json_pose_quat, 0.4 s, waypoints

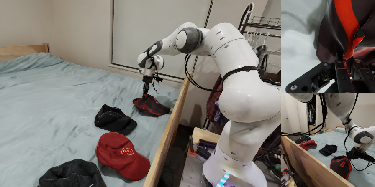R 541 -437 77, 1 23 -97, -48 86 20, 12. Camera 163 505 573, 36 -83 -42, -89 -44 10
{"arm": {"position": [0.541, -0.437, 0.077], "rotation": [0.031, -0.246, 0.963, 0.110], "gripper": 0.012}}

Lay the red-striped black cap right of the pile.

{"arm": {"position": [0.538, -0.437, 0.078], "rotation": [0.025, -0.244, 0.963, 0.111], "gripper": 0.000}}
